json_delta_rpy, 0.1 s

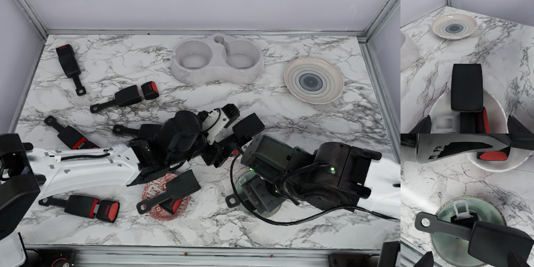R 169 -132 133, 25 17 -95, 59 -80 1, 71. L 302 -66 112, 47 -76 -44, -85 -53 0, 77. Camera 1 -6 720, 44 2 -90, 1 -100 -1

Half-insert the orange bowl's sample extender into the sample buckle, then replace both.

{"right": {"position": {"x": 0.2, "y": -0.4, "z": 0.1}}, "left": {"position": {"x": -0.2, "y": -1.0, "z": 0.9}, "rotation": {"roll": -0.1, "pitch": -0.2, "yaw": 0.0}}}
